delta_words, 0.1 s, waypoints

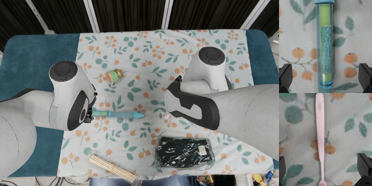R 192 777 283, 0 100 0, 66 0 -75, 85. L -191 767 235, 0 100 0, 5 0 100, 75. Camera 863, 0 93 37, 100 0 0

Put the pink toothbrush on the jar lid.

R left 1 away 1 tipaway 0 close 1 L up 4 tipaway 0 open 1
